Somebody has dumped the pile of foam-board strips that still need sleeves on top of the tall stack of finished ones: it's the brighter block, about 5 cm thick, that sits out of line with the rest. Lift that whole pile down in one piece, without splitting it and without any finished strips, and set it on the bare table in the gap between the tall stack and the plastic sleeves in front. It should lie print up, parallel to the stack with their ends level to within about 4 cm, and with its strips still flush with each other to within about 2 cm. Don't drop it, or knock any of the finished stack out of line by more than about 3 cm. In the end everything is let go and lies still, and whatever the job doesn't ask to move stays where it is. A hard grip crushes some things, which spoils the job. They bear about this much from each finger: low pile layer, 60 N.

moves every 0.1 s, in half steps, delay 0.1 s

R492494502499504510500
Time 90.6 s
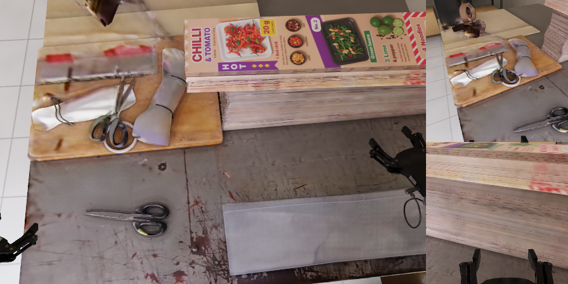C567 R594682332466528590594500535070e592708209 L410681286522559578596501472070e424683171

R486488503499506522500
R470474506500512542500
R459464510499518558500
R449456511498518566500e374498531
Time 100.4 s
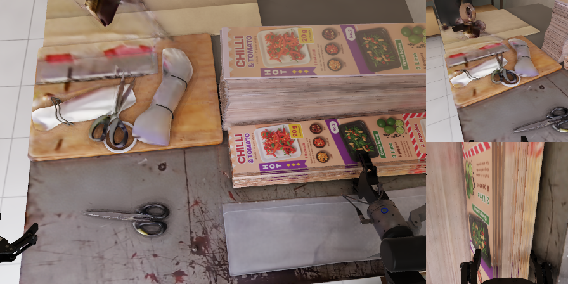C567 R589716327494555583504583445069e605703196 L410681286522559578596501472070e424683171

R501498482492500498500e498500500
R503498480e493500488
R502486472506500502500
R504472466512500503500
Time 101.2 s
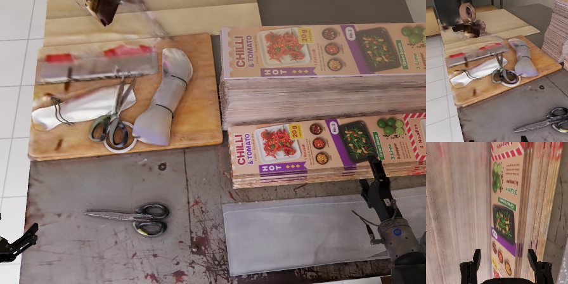C567 R589702319493536593503593464069e602699182 L410681286522559578596501472070e424683171

R503504484506500500500
R503514490
R500510496
R500510498
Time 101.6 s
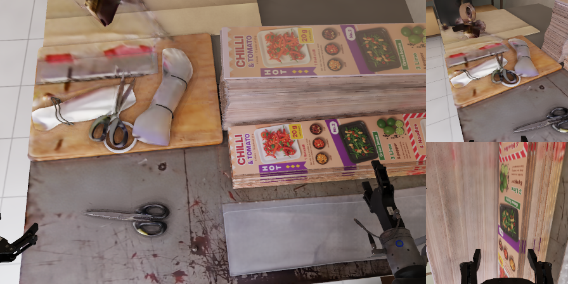C567 R589701317493532594503595468069e600697176 L410681286522559578596501472070e424683171

R500510498
R500510496
R500508498
R500506498
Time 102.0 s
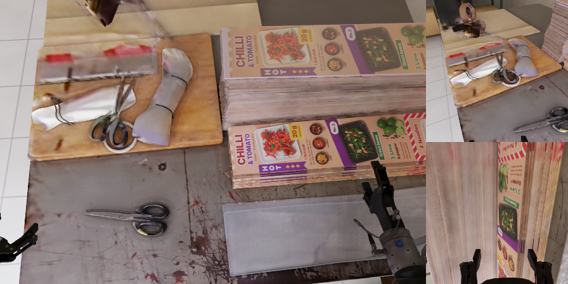C567 R590701317493533594503594467069e601697176 L410681286522559578596501472070e424683171

hold
hold
hold
hold
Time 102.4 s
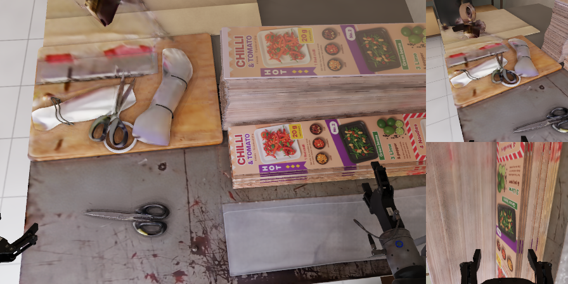C567 R590702317493534594503594467069e601697176 L410681286522559578596501472070e424683171

hold
hold
hold
hold
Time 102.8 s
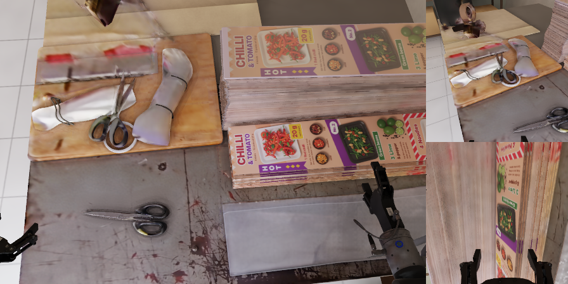C567 R590702317493534594503594466069e601697176 L410681286522559578596501472070e424683171

hold
hold
hold
hold
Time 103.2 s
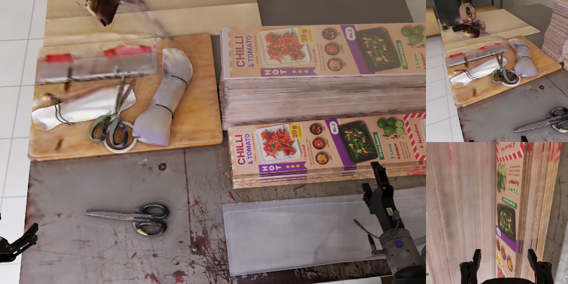C567 R590702317493534594503594466069e601697176 L410681286522559578596501472070e424683171

hold
hold
hold
hold
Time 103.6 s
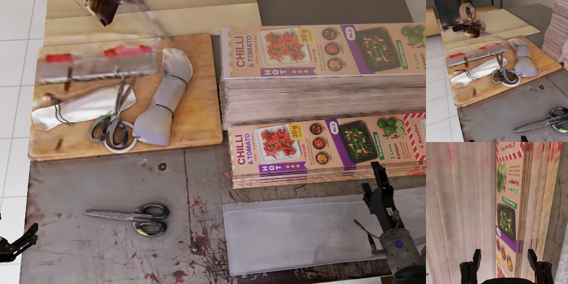C567 R590702317493534594503594466069e601697176 L410681286522559578596501472070e424683171

done
